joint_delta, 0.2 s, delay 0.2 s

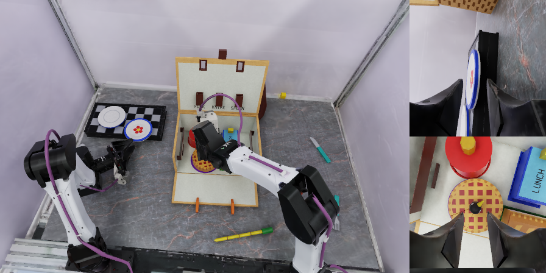R joints 44 111 80 -17 20 20, 381 9 104, 68 21 -70, 29 -96 0, 35. L joints 22 128 34 78 75 93, 404 302 53, 59 -80 -6, -21 -8 -97, 33. Camera -83 -12 884, 55 3 -83, 8 -100 2

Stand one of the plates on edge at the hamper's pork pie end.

R500500500500500500501 L499503492503498495499
